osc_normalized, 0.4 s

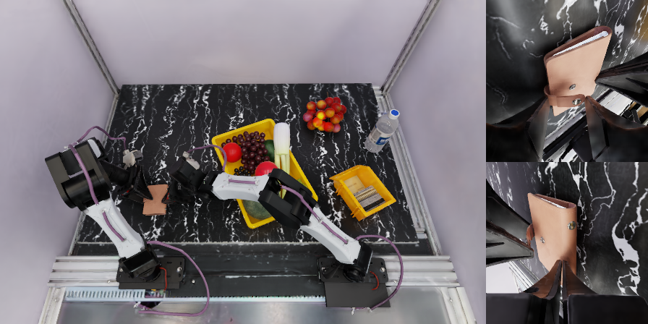R 229 289 28, 25 71 -66, 1 -69 -73, 0. L 235 359 29, -2 -63 -77, 3 -77 63, 40. Camera -172 14 963, 50 1 -86, 0 -100 -1

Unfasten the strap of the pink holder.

[0.000, 0.001, 0.000, 0.004, 0.000, 0.000, 1.00, 0.006, 0.005, -0.002, -0.032, -0.013, 0.009, 0.40]
